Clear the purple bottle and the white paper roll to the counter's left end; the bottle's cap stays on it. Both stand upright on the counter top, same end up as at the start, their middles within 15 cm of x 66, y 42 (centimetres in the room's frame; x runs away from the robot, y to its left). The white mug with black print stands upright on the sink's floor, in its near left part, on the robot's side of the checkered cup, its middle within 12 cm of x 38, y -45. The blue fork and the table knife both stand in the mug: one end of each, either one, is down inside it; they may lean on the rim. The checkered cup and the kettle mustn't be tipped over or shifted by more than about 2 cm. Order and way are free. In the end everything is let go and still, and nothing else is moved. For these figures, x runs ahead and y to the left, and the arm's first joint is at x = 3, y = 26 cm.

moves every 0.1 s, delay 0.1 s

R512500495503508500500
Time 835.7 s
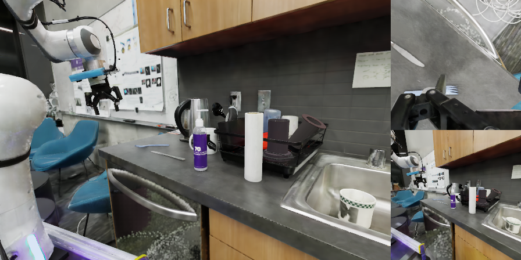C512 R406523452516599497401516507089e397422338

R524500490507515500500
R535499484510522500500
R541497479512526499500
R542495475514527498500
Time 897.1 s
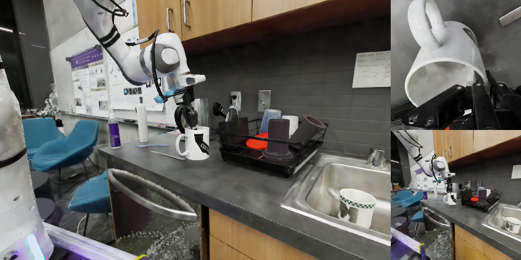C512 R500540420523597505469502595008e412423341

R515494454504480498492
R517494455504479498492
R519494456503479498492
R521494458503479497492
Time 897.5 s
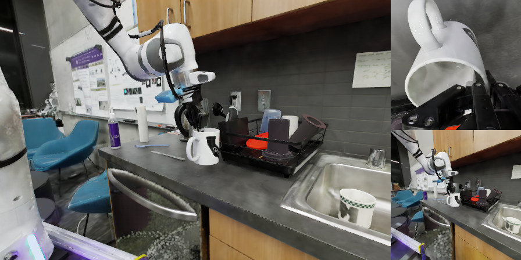C512 R505539405520597510450501587008e409422335

R522494460503478497492
R523494462503478497492
R524494463503478498492
R526494464503479498492
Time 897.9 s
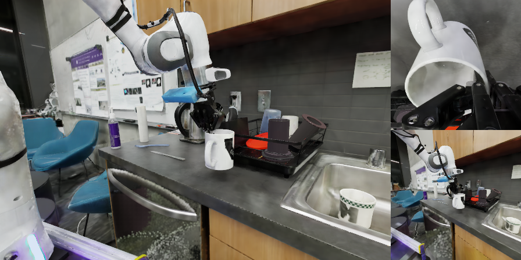C512 R513539392517597516432500574008e410422331

R529493465502479499492
R532493466501479498492
R536494467501480498492
R540497467500480498492
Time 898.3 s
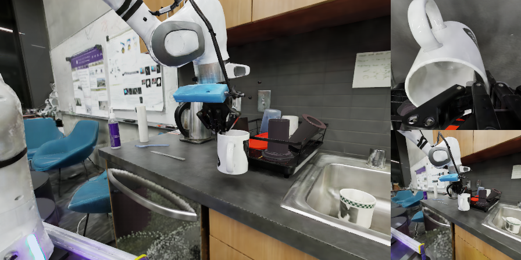C512 R519537381513597522418498557008e412423329

R544499467499481499492
R547501467498482499492
R550502468498482498492
R552503469497483498492
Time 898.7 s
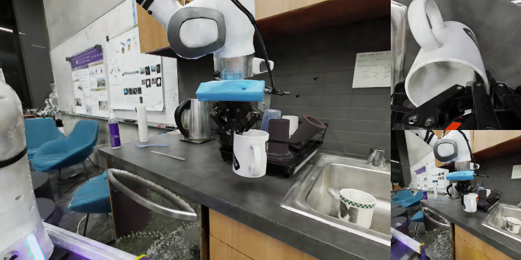C512 R528536371508596526408497539008e417424332

R554504469497484498492
R556504467496485498492
R558506468496486498492
R560507468496487499492
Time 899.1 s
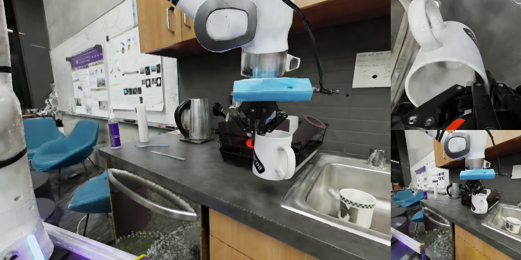C512 R539535364504596529402498522008e427427340

R560507470496488499492
R562509473496490499492
R563510477496491499492
R563511480496492499492
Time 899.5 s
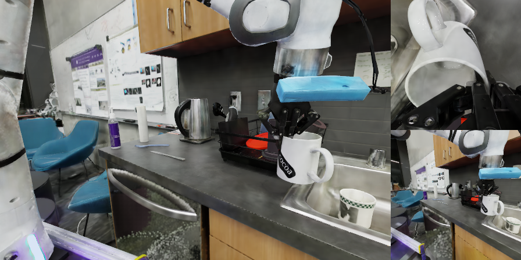C512 R553536358501596529400499508008e440433347

R564513481496492499492
R564515482496493499492
R563517482496493499492
R555524483497495499492
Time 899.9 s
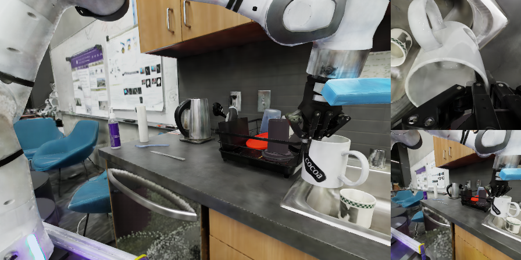C512 R567538355499596529400499498008e453443349

R547529485497496499492
R534536488497499500492
R524539491497500500492
R516541493497501500492
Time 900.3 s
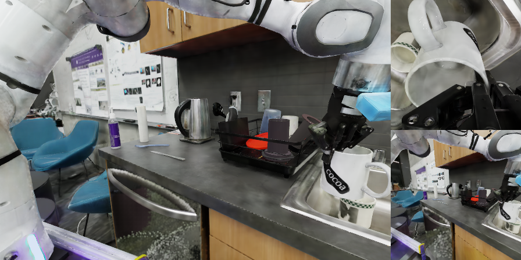C512 R577545353497596528400499493008e464453349

R513540494497502499492
R513540493497502498492
R514539492497503497492
R513540491498503497492
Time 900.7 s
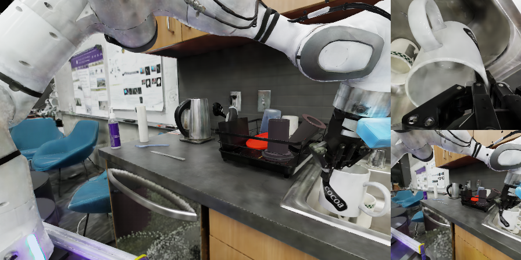C512 R577556353495596528400497492008e468458350

R512541490498503497492
R511541490498503497492
R511540490497503497492
R510531490497503497492
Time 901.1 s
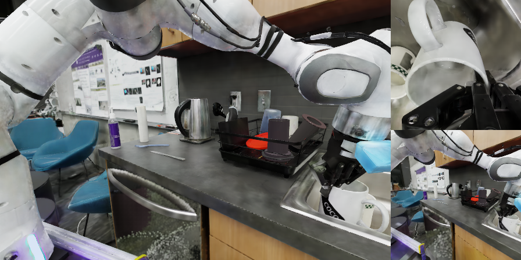C512 R578567353495596528400497492008e470463350

R510527491497503497492
R510523491497503497492
R510520491498503497492
R510517490498503497492
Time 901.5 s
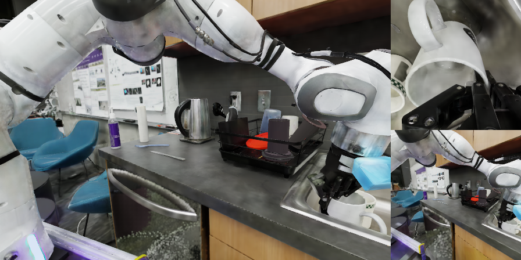C512 R578574353494596528400497492008e472466350

R510516490498503497492
R510515490497503497492
R510516490497503497492
R510514491497503497492
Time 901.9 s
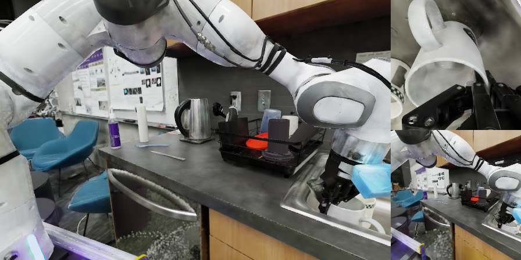C512 R578577353495596528400497492008e473467350

R510514491497503497492
R510514491497503497492
R510511490498503497492
R510509490498503497492
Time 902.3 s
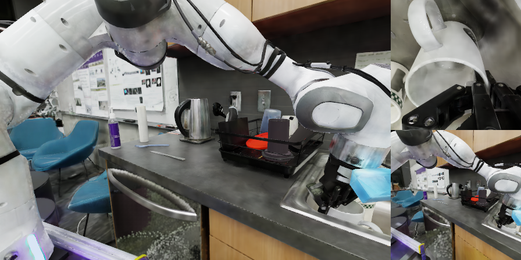C512 R578579353495596528400497492008e473468350

R510508490498502497492
R511506490497502497492
R511506491497503497492
R509506492497502497492
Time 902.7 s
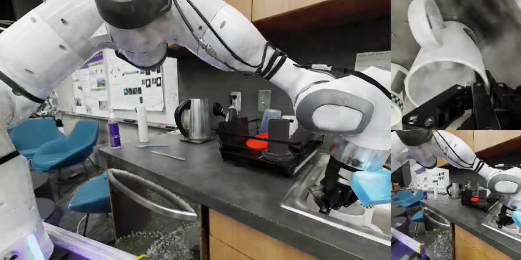C512 R579580353496596528400498492008e473469350

R505505494498502499492
R502503497
hold
hold
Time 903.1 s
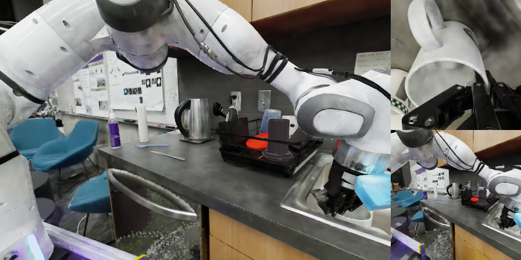C512 R581582351498597526400500493008e474470350

hold
hold
hold
hold
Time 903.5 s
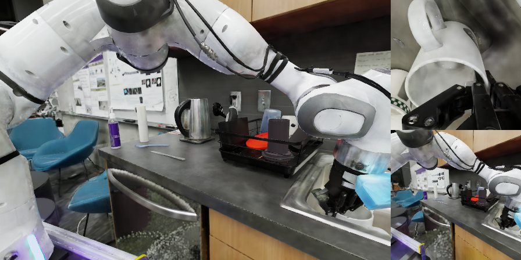C512 R581581351498597526400500494008e474470350

hold
hold
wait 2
R499499500500500500528
R499499500500500500528
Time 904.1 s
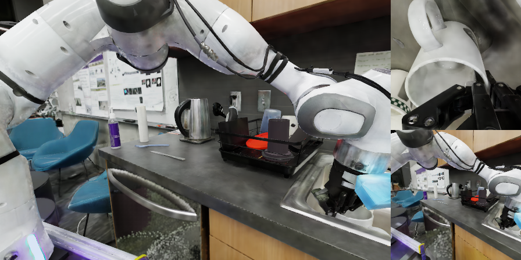C512 R581581351498597526400500495008e474470350

R498500500500500500527
R497501499500500500518
R496502499500500501510
R496503499
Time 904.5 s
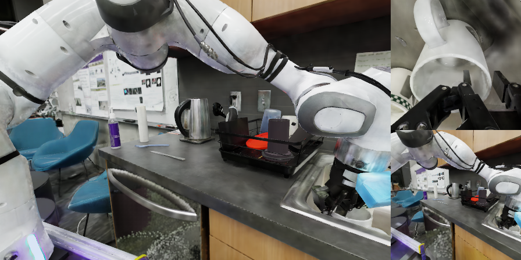C512 R582581351499597526400500494035e474470350

R496503499
R496503499
R497502499
R498501499
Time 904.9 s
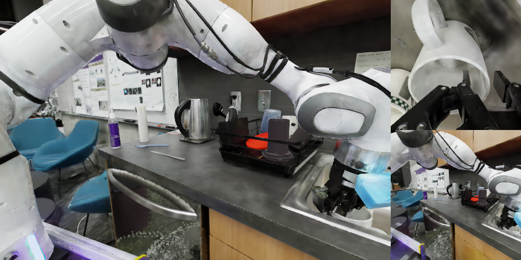C512 R581581351498597526400500495036e474470350

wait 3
R500490499
R500480498
R498462497500500500540
R495447497500500500540
